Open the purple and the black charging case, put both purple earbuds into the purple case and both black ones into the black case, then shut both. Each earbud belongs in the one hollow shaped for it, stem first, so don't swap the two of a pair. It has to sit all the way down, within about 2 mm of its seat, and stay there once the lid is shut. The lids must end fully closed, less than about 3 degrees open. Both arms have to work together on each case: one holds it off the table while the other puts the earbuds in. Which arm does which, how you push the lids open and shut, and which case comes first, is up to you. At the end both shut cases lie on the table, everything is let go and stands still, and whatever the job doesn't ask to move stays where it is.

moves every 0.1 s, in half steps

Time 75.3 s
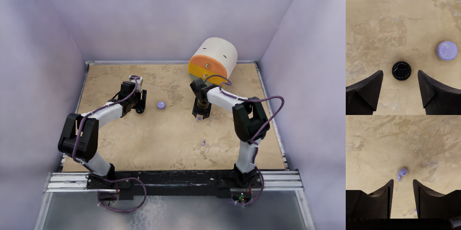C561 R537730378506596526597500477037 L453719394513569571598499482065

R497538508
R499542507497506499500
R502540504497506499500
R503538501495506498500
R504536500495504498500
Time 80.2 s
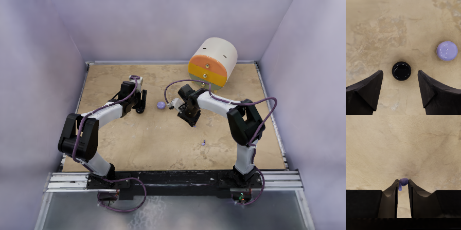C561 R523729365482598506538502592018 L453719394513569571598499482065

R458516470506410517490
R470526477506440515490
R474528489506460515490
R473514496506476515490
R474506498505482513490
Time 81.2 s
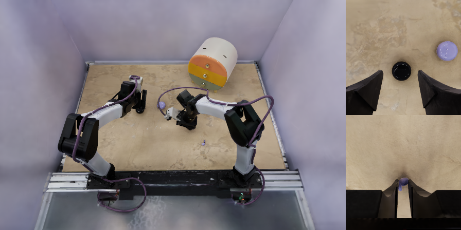C561 R520735362475597501509501600018 L453719394513569571598499482065

R487496493498494505490
R492494497
R496494500
R498494501
R499494503
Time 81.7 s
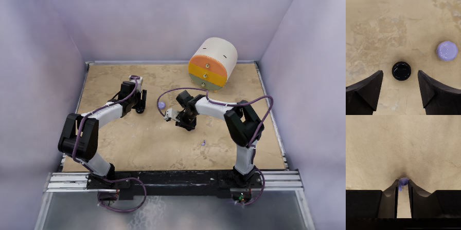C561 R519735362473596500506502600018 L453719394513569571598499482065

R499494503
R499494503
R501494502
R501496502
R499496503
R499496503
R501496502
R501496502
R501496502
R501496502
R499496503
R499496503
R501496502
R501500502
R500506500
R500508500
R501512502
R500512500
R502516499
R500514500
R502514499
R502514499
R502514499
R504514498
R504514495
R504512495
R504510498
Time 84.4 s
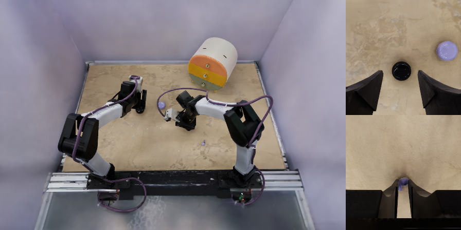C561 R519736362472596501506501600018 L453719394513569571598499482065

R502508499
R504508498
R504508498
R504506498
R504506498
R504506498
R504506498
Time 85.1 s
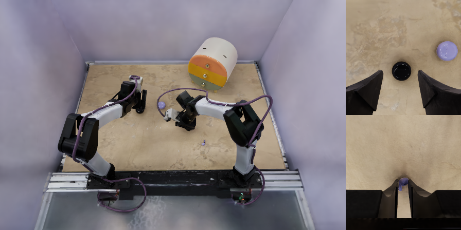C561 R519736362473596501506501600018 L453719394513569571598499482065

hold
R500500500
hold
R500498500
R500496500
R502494499
R502492499
R502490499
R502490499
R502490499500500500514
R502490499500500500514
R502490499500500500513
R501492502
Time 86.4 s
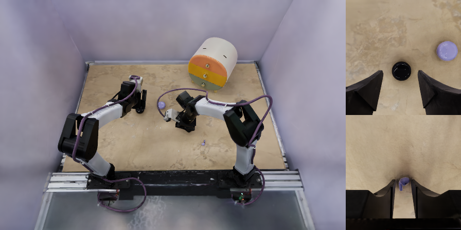C561 R519736361473596500506502600030 L453719394513569571598499482065

R499492503
R499492503
R499492503
R499466503501500502510 L494502496
R496438506503500501510 L490504494498498501500
R463420537506508512516 L481506489
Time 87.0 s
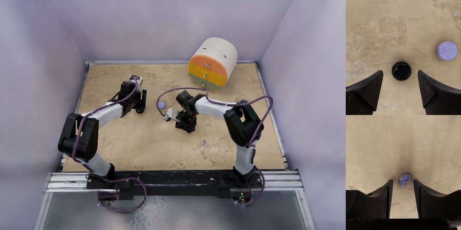C561 R519735361474597498506504600039 L453719394513569571598499482065

R431410567513516525509 L471510483495496503500
R401424592515522537515 L468512481495494503500
R388450598511526544509 L466514477494494505500
R381480602504526547516 L473514473493496504500
R375496607502526548510 L476510474496498505500
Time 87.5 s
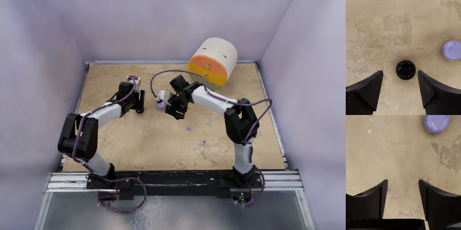C561 R504719376459590512516494599059 L451720394512570571599499484065

R369492613503524555516 L479506477496498505500
R367478622508524559510 L482504478
R388492605508520554509 L486500482
R410514587507516548500 L486500482
R443532554504510534500 L486500482
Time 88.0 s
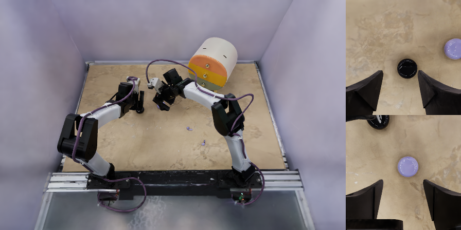C561 R485721394440577521530497595076 L450721393511570570599500485065

R460536536504504525500 L487502484
R474522524503502519500 L489504488
R482514518503500514500 L494506492
R487512514502500512500 L497506495
R490514512501500511500
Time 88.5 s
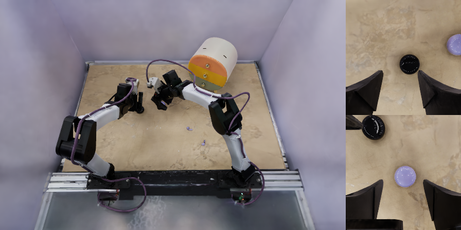C561 R481723397436573524532498595076 L448721391510571569599501485065

R491516509498500510500
R493514508498500510500
R493512508499500507500
R495510507
R496504505
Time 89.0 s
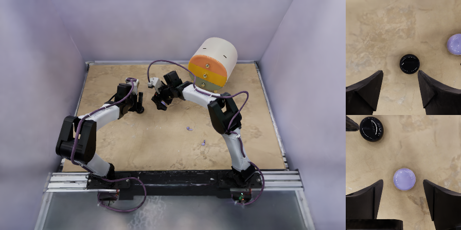C561 R480725398433571523533500595076 L448721391510571569599501485065

R496498502
hold
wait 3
R502506499
R503514501
R503528501499500498495
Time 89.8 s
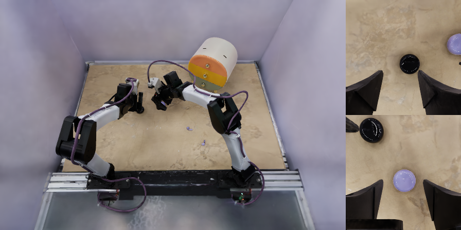C561 R480726398433570523532500595076 L448721391510571569599501485065

R504538503500500500495
R504542503500500500493
R504542503
R501528506
R499516507
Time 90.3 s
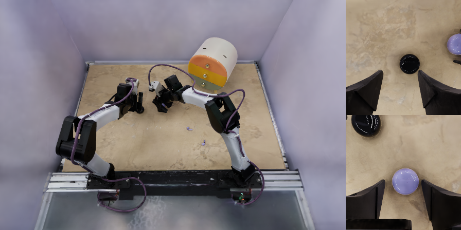C561 R481733398433571523533500595069 L448721391510571569599501485065

R499506507
R500504504
R502504504
R502506504
R501506502
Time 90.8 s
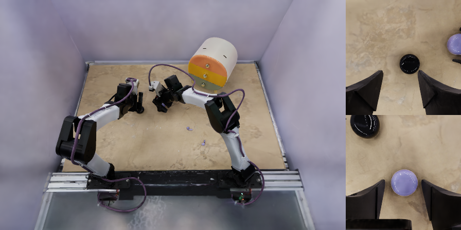C561 R480733398433570523533500594069 L448721391510571569599501485065

R501506502
R503506501
R500504500
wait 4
R502502499
R503504501
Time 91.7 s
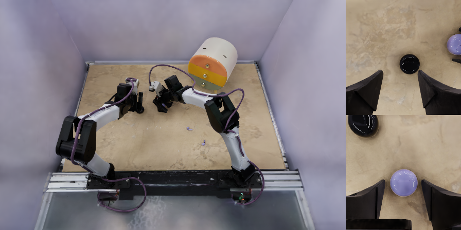C561 R481734398433570523533500594069 L448721391510571569599501485065

R502508499
R502508499
R502510499
R502510499
R502510499
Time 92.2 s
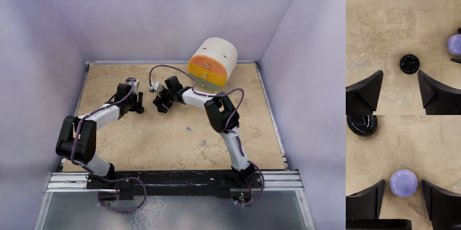C561 R481734398432570524533500594069 L448721391510571570599501485065

R502510499
R504510498
R504508498
R504510498498500496460
R505510497498500496460
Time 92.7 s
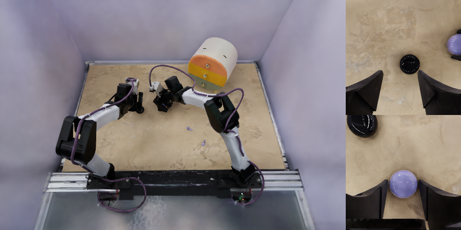C561 R480734399432569524533500595054 L448721391510571570599501485065

R505510497498500496460
R504508495498500496460
R504508495498500496460
R504508495498500496460
R500500500500500500490
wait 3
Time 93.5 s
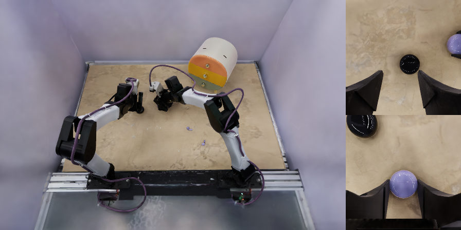C561 R480734399432569524533500595049 L448721391510571570599501485065

R500474500 L523494506503514492489
R500448500 L548488511507530483489
R511426486498492514490 L587474516515554472481
R521406471499484530490 L616462516522576464488
R536406448501476549490 L631450509529590460481
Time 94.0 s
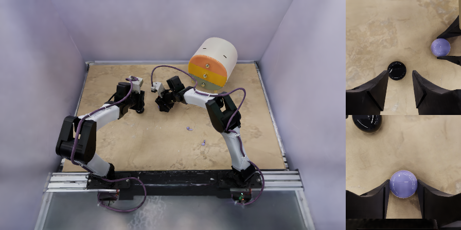C561 R484734395429568519530505595049 L458717393532564570593492465043

R545408430504470561490 L638442501533598458488
R544392428521464570490 L634436489539600462481
R542376429532458576490 L629430481543600462488
R530352458546464567490 L620418472553598464481
R520328490557470558490 L615410465559598463488
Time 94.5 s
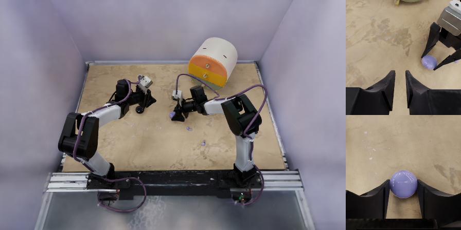C561 R499730380411545507515514598049 L479706392576537553560489421016

R502328517562478547490 L605408455568596465481
R496344518558482538490 L600410444571594468488
R491384509543486527490 L589438445563580474494
R492416502530488518490 L581468447554570479500
R491434500521492514490 L563500461536548486500
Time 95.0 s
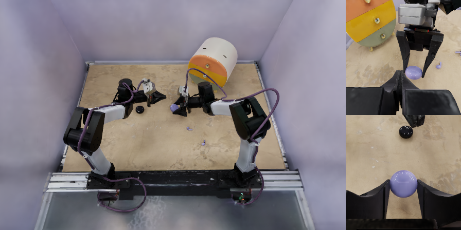C561 R500716383405530509508497600049 L494695385597509522521514403000

R494436501519494511490 L545518474520532492500
R494438501517494511490 L528514484512518496500
R494438501517494511490 L516510487505512497500
R495442503516496510490 L510510488502510499500
R496454502513498507490 L509514486498510501500
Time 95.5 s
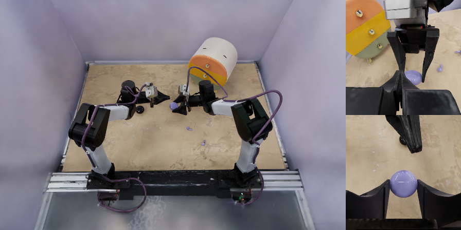C561 R499710383404526508506491599049 L497695384599504516514523404000

R498476501507500505490 L507518487496508502500
L507520487494508501500
R502512499 L508520489494506501500
R502514499495502498490 L504518491494506501500
R501512502495502498490 L504508494
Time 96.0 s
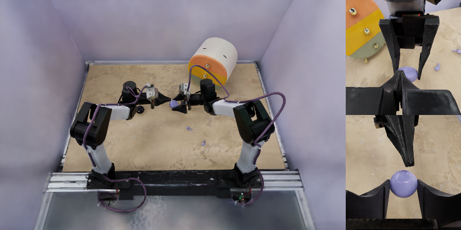C561 R499707383403523509506487599049 L498697383599505512511521403000

R501512502
R501512502
R501510502
R501510502
R500510500
R501510502
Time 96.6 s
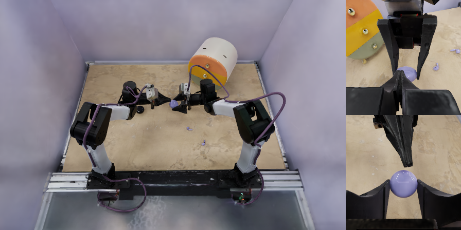C561 R499707383403523509506488599049 L498697383599505511510521403000

R501510502
R501510502
R501506502
hold
hold
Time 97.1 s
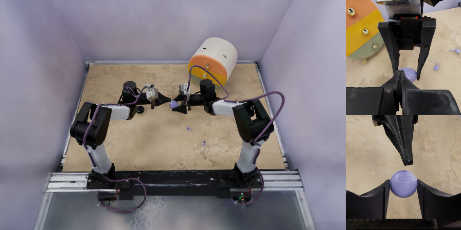C561 R499708383403524508506489599049 L498697383599505511510521403000

hold
L521512496
L542522490501498502500
L546532492
L534540500
L509534513504494500500
L494526519504492500500
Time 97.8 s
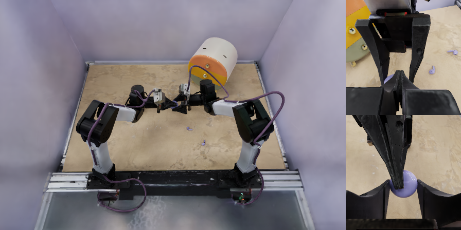C561 R499709383403524509506490599049 L506703380599507509507519402000

L488512515506494499500
L485508514506494499500
R498496501 L480508515506494499500
L478508514504494498500
R498496501 L477510512504496498500
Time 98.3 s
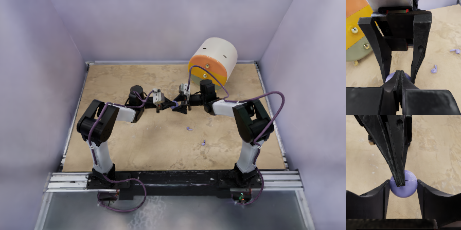C561 R499709383403524509507490599049 L505703380599506510509521403000

R497496499 L479512511
R497496499 L478514509
R497496499 L480514508
R497496499 L480516508
R497496499 L481518507
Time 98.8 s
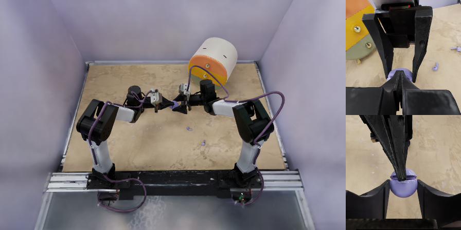C561 R499709383403524509507490599049 L502704381599505510509522403000

R497496499 L481520507
L480522506
L480524506
L480524506
L480522506
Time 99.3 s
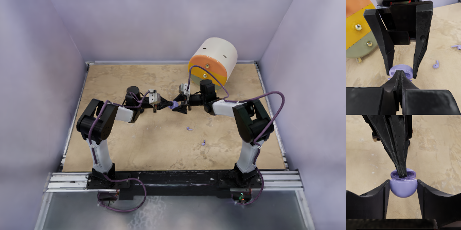C561 R499709383403524509507490599049 L501705382599505510509522403000

L482516505
L479508504
L479504504
L477500503
L476494501
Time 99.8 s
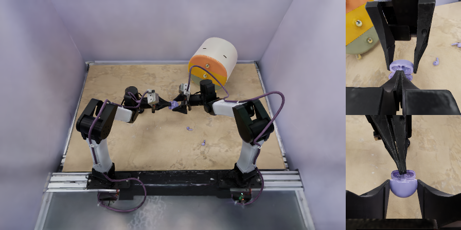C561 R499709383403524509507490599049 L498706382599505511510521403000

L474480498
L471466497
L476450497
L480440497507500501500
L487454496507500501500
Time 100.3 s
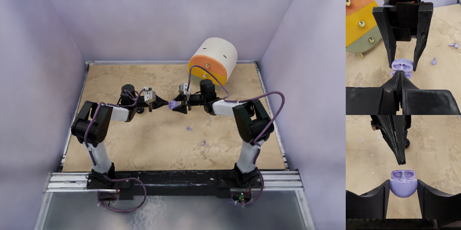C561 R499709383403524509507489599049 L495702381599506511510519402000

L490470498
L490482503
L491486505
L492484506506500499500
L494482505506500499500
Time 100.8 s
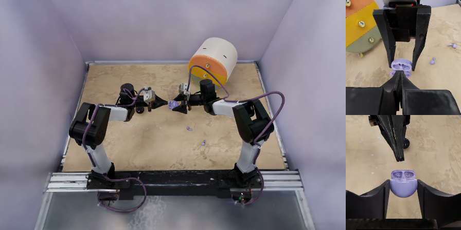C561 R499709383403524509507489599049 L494701381599507511510519402000

L496482505506500499500
L499484503506500499500
L500488504
L500494504
L500498504
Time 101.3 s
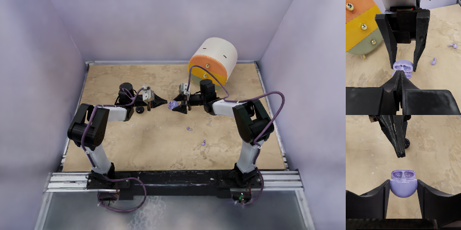C561 R499709383403524509507489599049 L494699381599506511510521403000

L502498504
hold
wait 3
R519490506501506502490
R539482511502512504490
R574466516503524505490 L489486497498500501514
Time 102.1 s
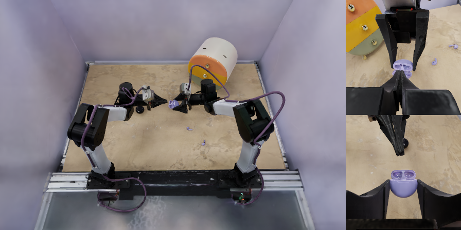C561 R501708384403523511509489599049 L494699381599506511510522403000

R603452517505534509490 L480470492496502500506
R618440511506540512490 L525498474487506505511
R620436510509544513490 L573528458480510506500
R616444503508546516490 L616572436475514508516
R618452498507546514490 L634604424468514512511
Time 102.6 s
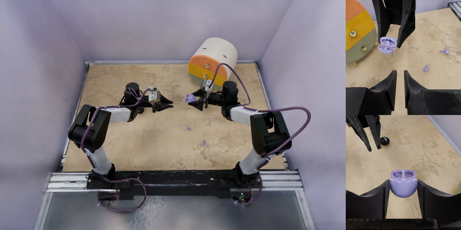C561 R521698386407516532530487594049 L501698376600508505504518402014

R619456490508550516490 L622620426469506514517
R621456487508550516490 L607618429472500515511
R606462483508548516490 L580608445481498512514
R593468484507542514490 L555606458487496509508
R566482488505534511490 L524590481491492505505
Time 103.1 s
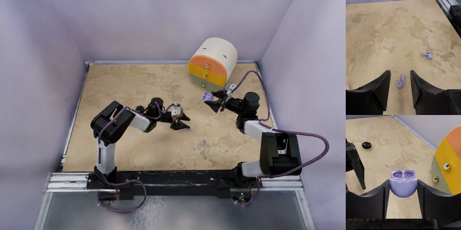C561 R543689382418504557556486582049 L523720360598517494494502400037

R549492490503526510490 L505572497495490503500
R531500495501520506490 L499542498497492499500
R522506500500514504490 L495526496
R515508503499512503490 L494520492
R513508503498512501490 L493522490
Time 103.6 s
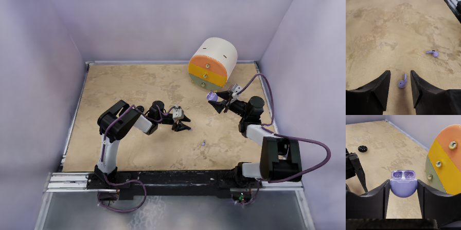C561 R547687381421500561560486578049 L524724362599516497497503400037

R513512503496512500490 L492526488495498503500
R513514503496512500490 L491528487493498504500
R512514501496510500490 L492526488493498504500
R510512502496508500490 L496518493
R505506502 L499506498
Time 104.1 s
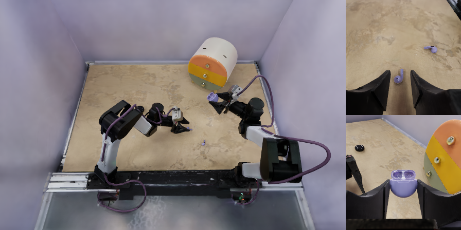C561 R548689381424501565564487576049 L523727360598517498498500400037

R504502503
hold
R499504498
R499504498
hold
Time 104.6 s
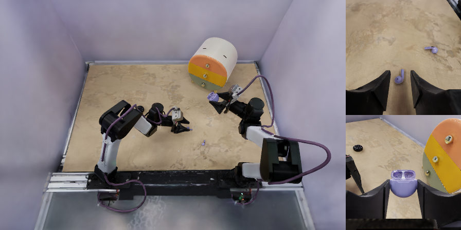C561 R548689381424501566565487575049 L523727360599517498498500400037

hold
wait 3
L500508500
L499516503
L497526504500498500500
L496530505
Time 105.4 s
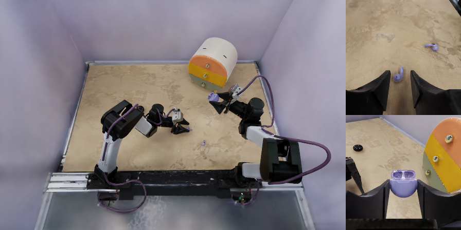C561 R548689381425501566565487575049 L523730360598518498498499400037

L496520506504496498495
L497512508504496498495
L498500510
L500496509
L499496507
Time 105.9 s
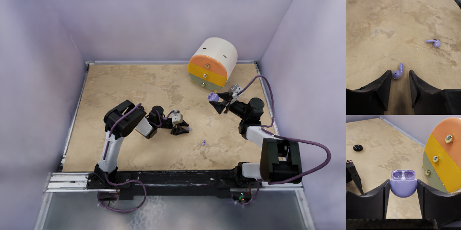C561 R548689381425501566565487575049 L523733360598518499499500400033

L499498507
L499498507
L499498507
L498500505
hold
L500502504
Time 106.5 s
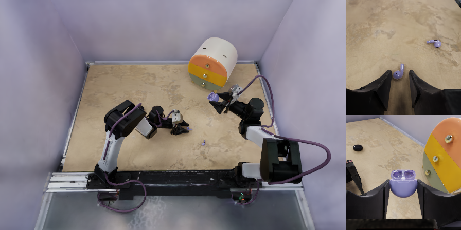C561 R548689381425501566565487575049 L523733360598517499499500400033

L501506506
L501508506
L501506506
L502502508
L501504506
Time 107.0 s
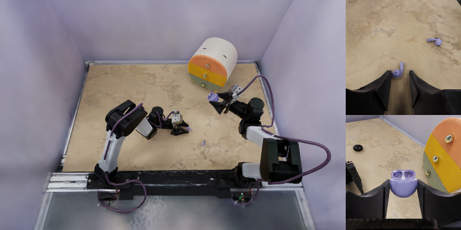C561 R548689381425501566565487575049 L523734360598517499499500400033

L501506506
L501506506
L501506506
L500508504
L500506504
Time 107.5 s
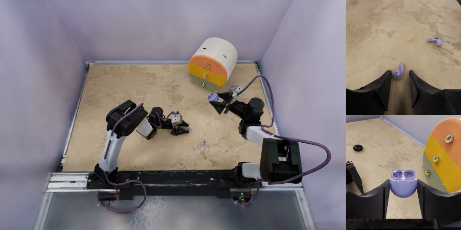C561 R548689381425501566565487575049 L523734360599516500499501400033

L500506504
L500508504
L500506504
L500500500500500500500
L500500500
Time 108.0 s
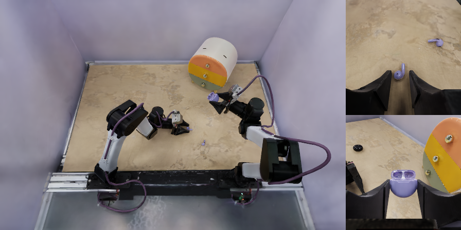C561 R548689381425501566565487575049 L523734361599516499499502400033

hold
hold
L497498499
L497496499
L497496499
L496498500
L496500500
L496500500
L496500500
L495502498
L496500500
L496500500
L495500498
L496502497
hold
hold
L498500496
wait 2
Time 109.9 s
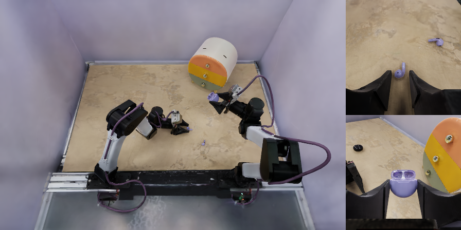C561 R548689381424501566565487575049 L523734361599516500499502400033

L499500498500500500467
L499500498500500500467
L500500500500500500479
L501498502500500500484
L501498502500500500484
L501500502500500500484
R477492487502490504490 L502470504
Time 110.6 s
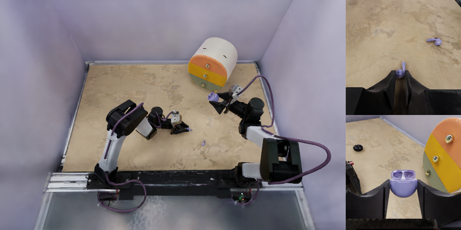C561 R548689381424501565565487575049 L522734360599516499498501400017

R455484474504484507490 L502442504
R418472446506468512490 L505406518478492505490
R389464420506458517490 L508374532458486506490
R376458395506448520490 L510368549432476508490
R381450383507448521490 L510378558414470508490
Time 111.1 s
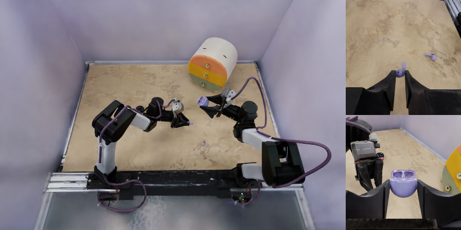C561 R533685371413494548549489587049 L523719365598520503507482402017

R396450376505446522490 L501396549398466512490
R405454369502446521490 L493406535387464513490
R423462377501452520490 L488392524387460511490
R441466389499458516490 L485370519389458508490
R461474416500470513490 L480356508391456507490
